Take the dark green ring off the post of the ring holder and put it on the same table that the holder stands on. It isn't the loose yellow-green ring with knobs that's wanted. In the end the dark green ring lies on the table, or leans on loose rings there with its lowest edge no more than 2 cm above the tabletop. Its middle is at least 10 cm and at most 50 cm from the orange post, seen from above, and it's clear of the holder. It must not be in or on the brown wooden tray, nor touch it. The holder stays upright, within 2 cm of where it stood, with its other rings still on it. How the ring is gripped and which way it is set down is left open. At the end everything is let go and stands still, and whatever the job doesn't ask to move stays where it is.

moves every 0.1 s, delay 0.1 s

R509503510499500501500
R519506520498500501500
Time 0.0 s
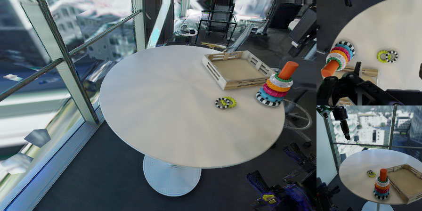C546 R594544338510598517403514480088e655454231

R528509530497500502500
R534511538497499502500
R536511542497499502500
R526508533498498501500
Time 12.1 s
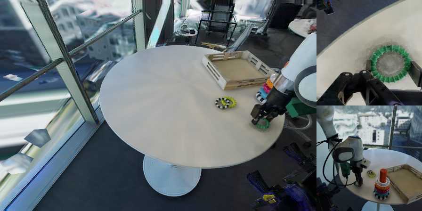C546 R610624348499600499402499479061e634463293

R494505510
R495502510
R495500510
R495498511
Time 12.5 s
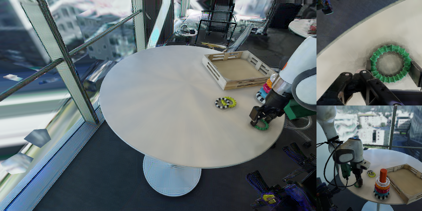C546 R609626348499600499402499479061e634465295

R495498511
R495498510
R496499509
R498500505
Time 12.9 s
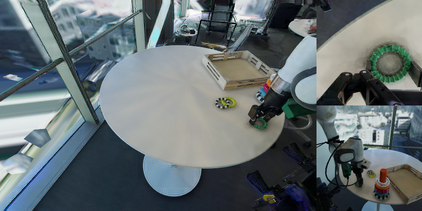C546 R608625350499600500402499480061e633465295

R500501502
hold
R502500499
R501499498
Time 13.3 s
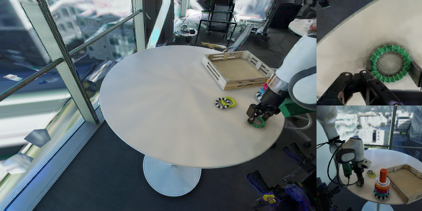C546 R608626352500600501402500480061e633465295

R501499498
R501499498
R501499498
R501499498
hold
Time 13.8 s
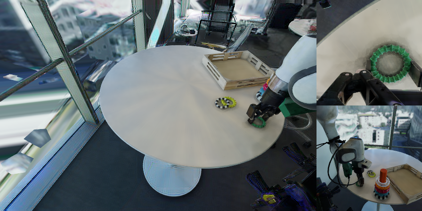C546 R608626351500600500402500480061e633465295

hold
R501498499500500500527
R501498499500500500527
R501496499500500500527
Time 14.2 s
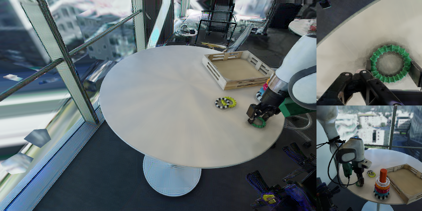C546 R608626351500600500402500480064e633465295

R500494500500500500520
R500486500500499500512
R500478501
R499462502
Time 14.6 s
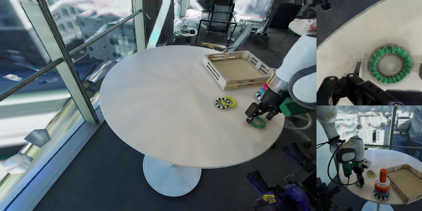C546 R608625351501600499402500480087e633465294

R499448501
R499438500
R500434498
R500451496
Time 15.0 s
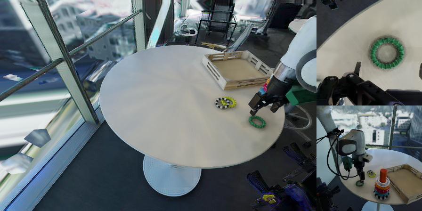C546 R608615352501600498402501480087e636460287

R501470494
R501488493
R501498494
R500501495
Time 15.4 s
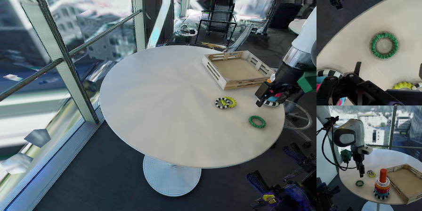C546 R608603352502600499402501480087e640455277

R499500498
R499498501
R499498503
R499498503
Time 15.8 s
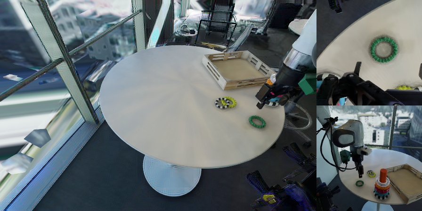C546 R608603350501600498402501480087e640455276

R499499502
hold
hold
hold
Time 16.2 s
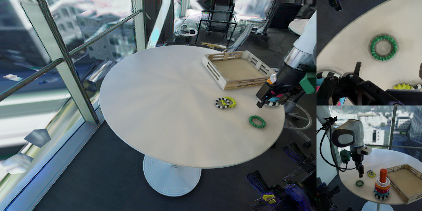C546 R608603351500600499402500480087e640455276

hold
hold
hold
hold
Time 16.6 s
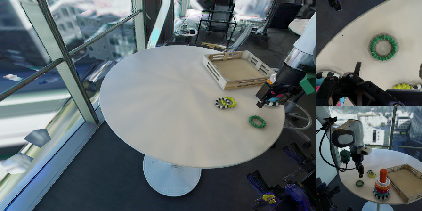C546 R608603351500600500402500480087e640455276

hold
hold
hold
hold
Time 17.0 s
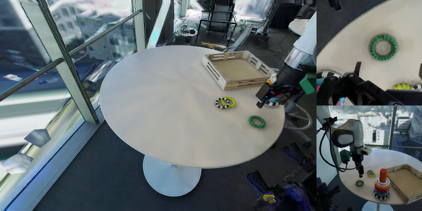C546 R608603351500600500402500480087e640455276

hold
hold
hold
hold
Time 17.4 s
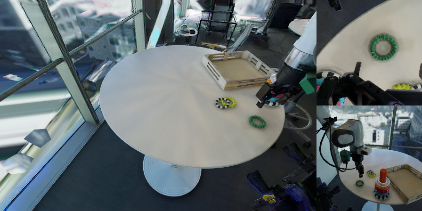C546 R608603351500600500402500480087e640455276

done
